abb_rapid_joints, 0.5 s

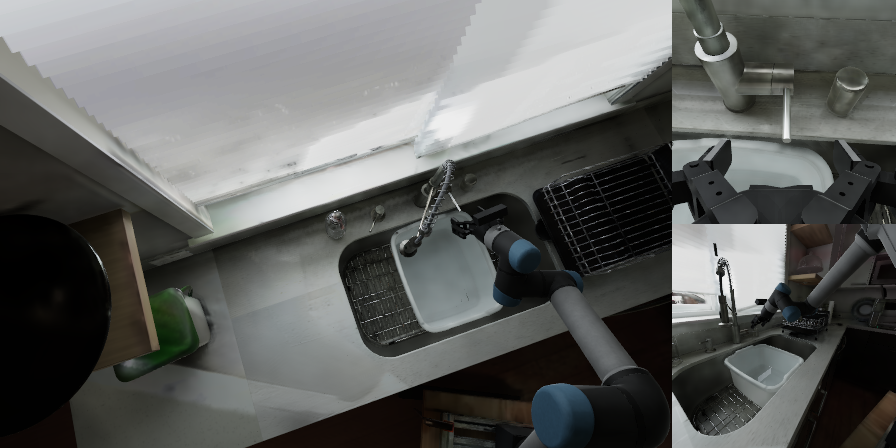R joints -173 -56 101 -173 -75 -18, 710 280 115, 56 32 -76, 49 -87 -1, 85. Camera 336 648 1353, 23 3 -97, 12 -99 0
MoveAbsJ [-173.4,-56.3,101.4,-173.0,-75.4,-17.6], vmax, fine, tool0;
g_MoveTo 84.7;

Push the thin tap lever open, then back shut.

MoveAbsJ [-174.0,-58.4,102.9,-172.1,-75.2,-18.0], vmax, fine, tool0;
g_MoveTo 85.0;
